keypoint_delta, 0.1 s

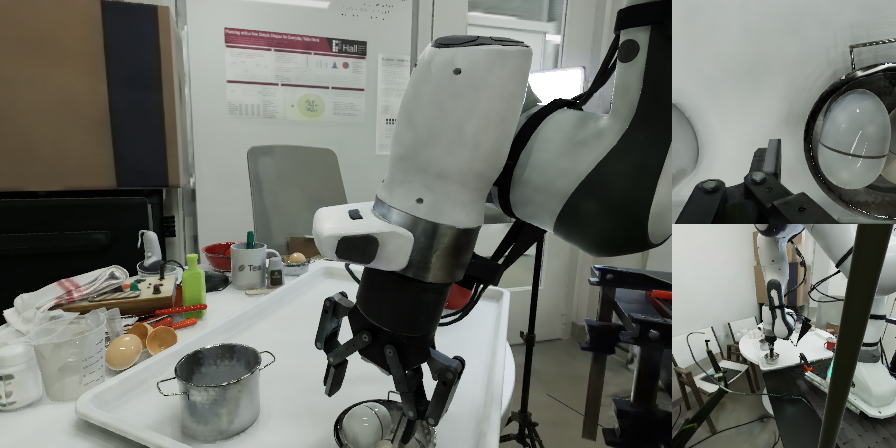R 28 249 354, -21 97 15, 78 26 -57, 76. Camera 309, 0 17 99, 100 0 0

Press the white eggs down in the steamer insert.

R502482498504503498497500502
